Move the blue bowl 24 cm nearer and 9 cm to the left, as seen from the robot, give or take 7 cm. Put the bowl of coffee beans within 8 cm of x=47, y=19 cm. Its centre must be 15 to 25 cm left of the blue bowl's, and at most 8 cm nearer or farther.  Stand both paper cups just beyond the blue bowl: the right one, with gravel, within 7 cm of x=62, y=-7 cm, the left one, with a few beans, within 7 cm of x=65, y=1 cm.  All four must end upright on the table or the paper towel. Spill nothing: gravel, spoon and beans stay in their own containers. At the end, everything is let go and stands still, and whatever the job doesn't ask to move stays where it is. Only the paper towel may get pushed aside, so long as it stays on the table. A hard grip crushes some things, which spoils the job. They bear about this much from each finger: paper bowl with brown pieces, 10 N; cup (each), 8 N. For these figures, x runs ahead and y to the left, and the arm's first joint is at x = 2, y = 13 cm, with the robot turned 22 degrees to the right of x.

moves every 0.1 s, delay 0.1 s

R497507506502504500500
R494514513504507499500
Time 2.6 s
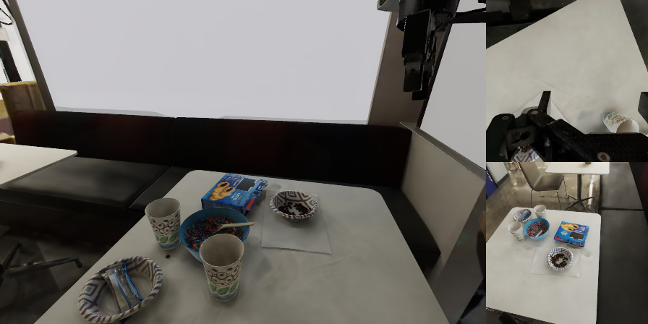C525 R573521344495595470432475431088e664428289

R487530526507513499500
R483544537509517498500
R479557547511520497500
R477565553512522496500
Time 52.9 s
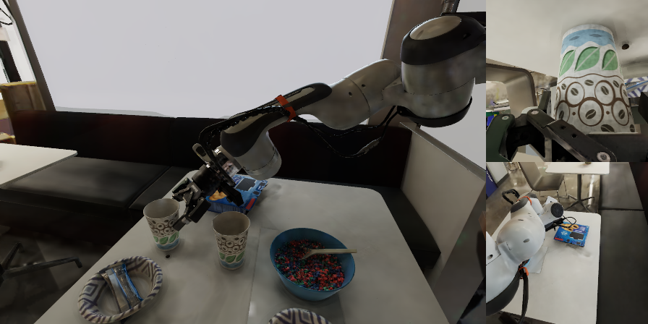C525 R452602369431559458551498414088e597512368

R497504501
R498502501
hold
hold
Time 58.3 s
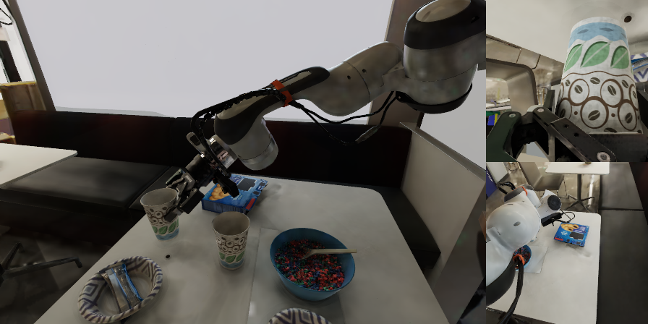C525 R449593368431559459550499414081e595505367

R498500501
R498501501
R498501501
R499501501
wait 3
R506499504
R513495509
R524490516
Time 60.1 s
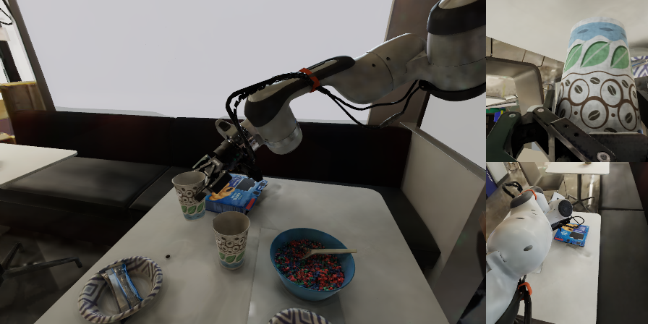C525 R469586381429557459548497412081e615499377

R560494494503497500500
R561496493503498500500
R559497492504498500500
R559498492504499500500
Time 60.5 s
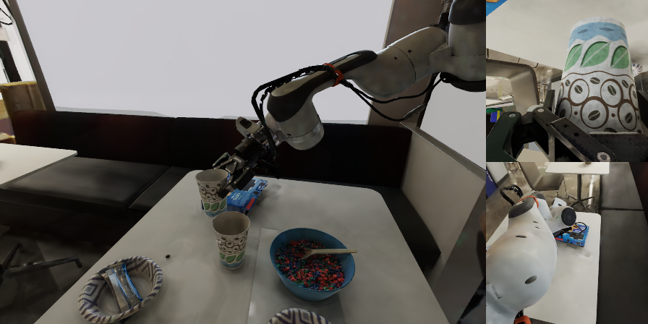C525 R484586381430557457550497413081e628494380

R559498491504499500500
R558498490504499499500
R557503490504500499500
R556508490505500499500
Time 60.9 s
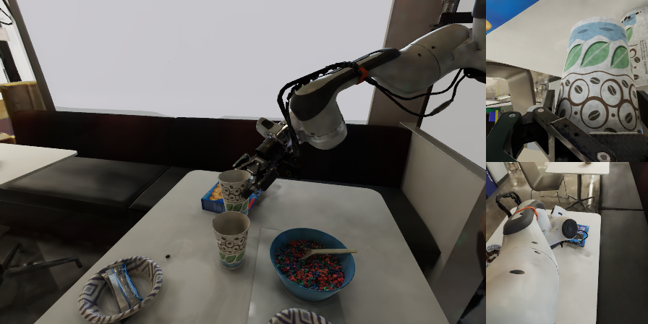C525 R498586381430557457550496413081e640492381

R546509490505500500500
R535517491505499500500
R524524493505499499500
R516525495505500499500
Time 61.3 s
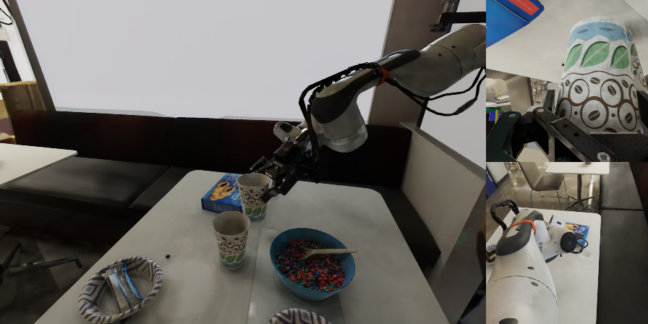C525 R509590379430557457550497414081e648491380

R509525496504500500500
R505523496504500500500
R503519497504500500500
R502518499504500500500
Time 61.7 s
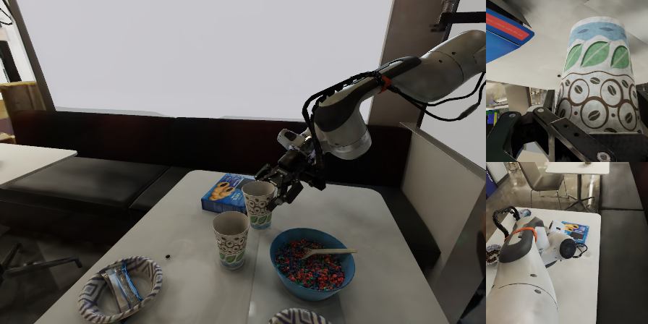C525 R511595377430557457550496414081e649493381

R502516502504500500500
R502516503504500500500
R502515504504500501500
R503515504504500501500
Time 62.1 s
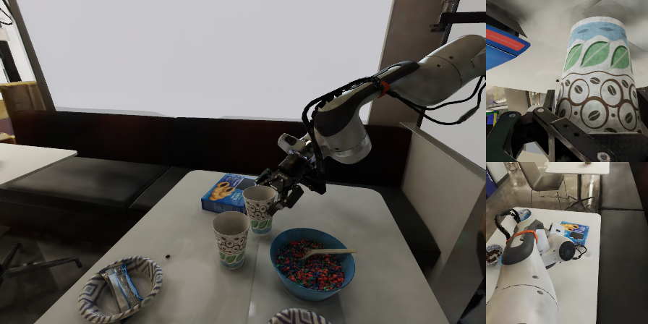C525 R511597377430557457550496414081e648495381

R503515504504500501500
R504515504504500500500
R503513504504500500500
R502510503504500500500
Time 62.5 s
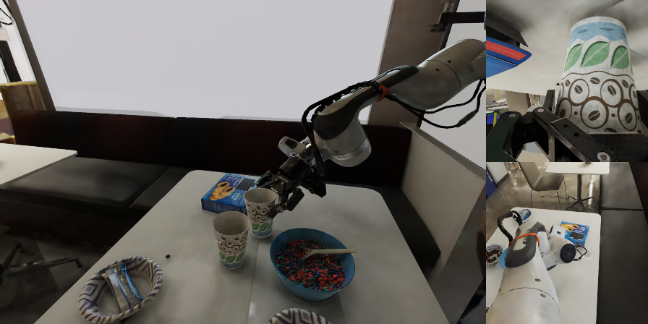C525 R512600378430557457550496414081e648496381

R502508502504500500500
R502507502504500500500
R502507502504500500500
R502507502504500500500
R502507501503500500500
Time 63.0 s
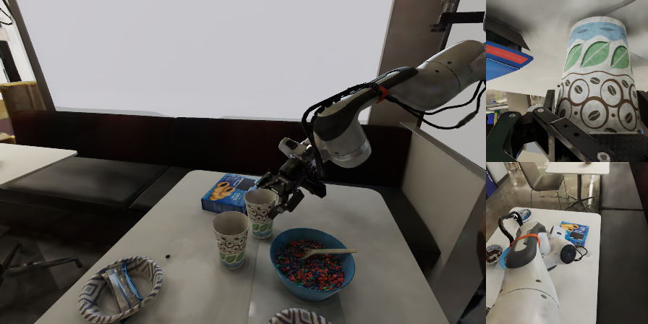C525 R512601378430558458550498414081e648497381

R501504500
R501502499
hold
hold
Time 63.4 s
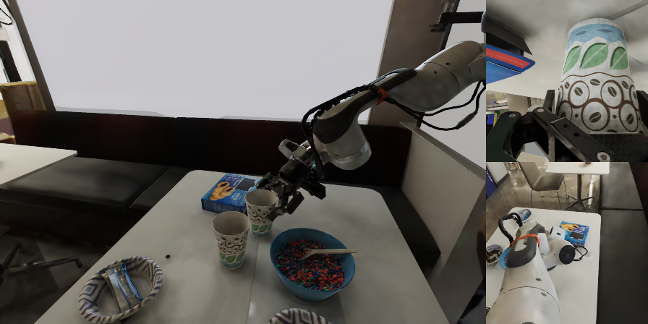C525 R512602379430559459551500414081e648497381

R502500499
R502500499
hold
hold
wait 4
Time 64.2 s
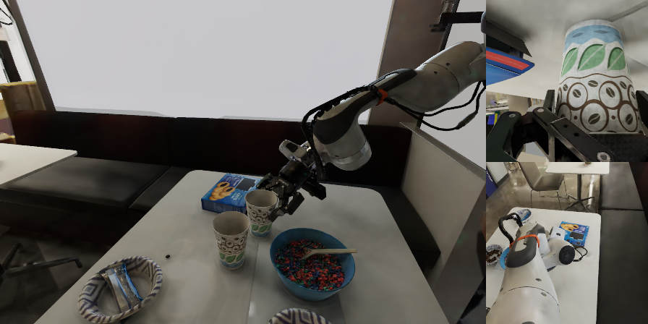C525 R512602378430559459550499414081e648497381

hold
hold
hold
hold
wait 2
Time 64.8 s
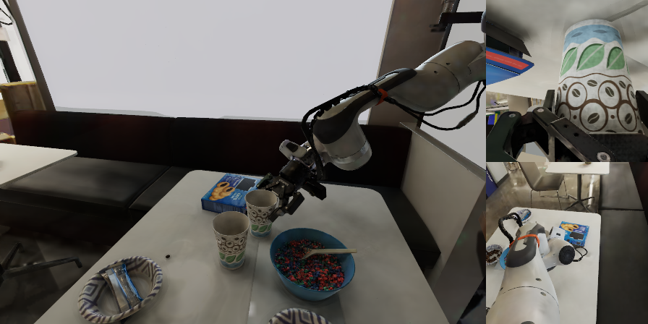C525 R512602378430559459550499414081e648497381

hold
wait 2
R500499500500500500507
R500499500500500500507
R500499500500500500505
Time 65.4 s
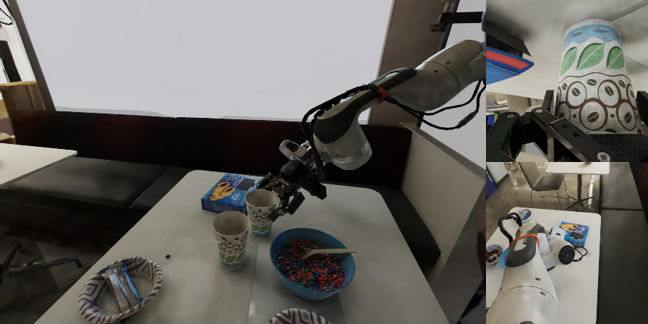C525 R512602378430559459550500414088e648496381

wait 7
R504500502
R508500505
R515498509
R521497512
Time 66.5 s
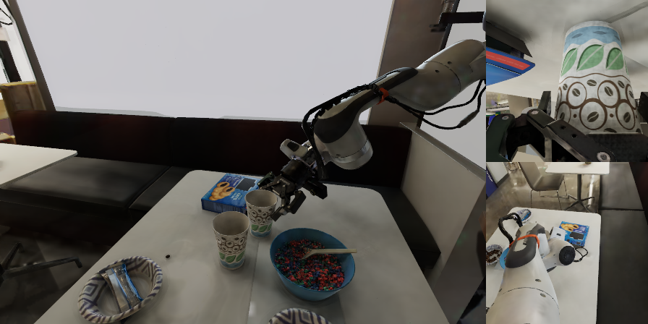C525 R514602380430559460549500413088e649496381

R527493514
R531489514
R535480516
R537472517
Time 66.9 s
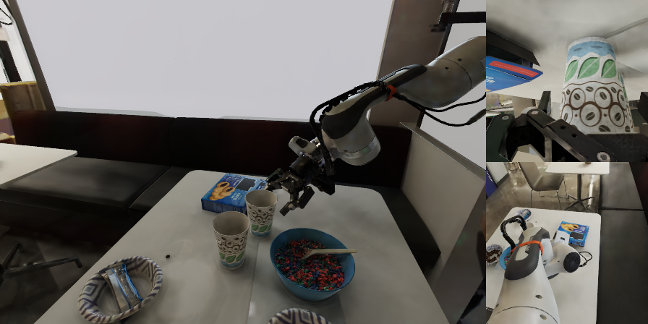C525 R522600385429559461548499412088e656493379

R533470515
R530472513
R519482506
R509490500
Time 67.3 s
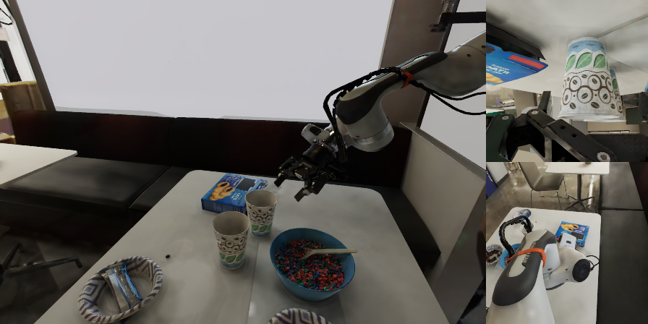C525 R532592391429559461548499412088e664488377

R501495497
R498497496
R497497498
R498497499
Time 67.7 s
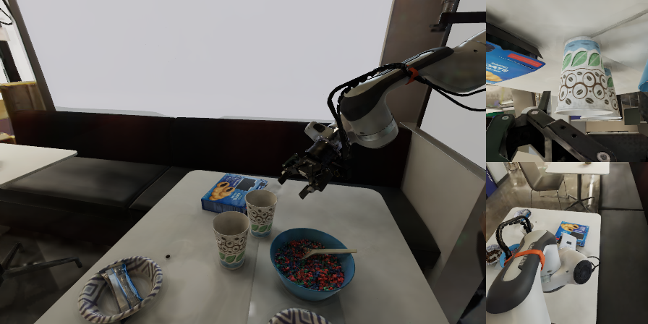C525 R533592390430559460549499413088e665487376

R498497500
R498498501
R499499502
R499500503
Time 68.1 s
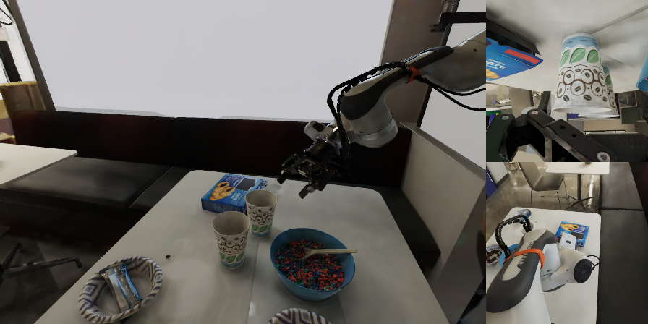C525 R532591389430559459550499414088e665487376

R500501503
R499501503
R499501502
hold
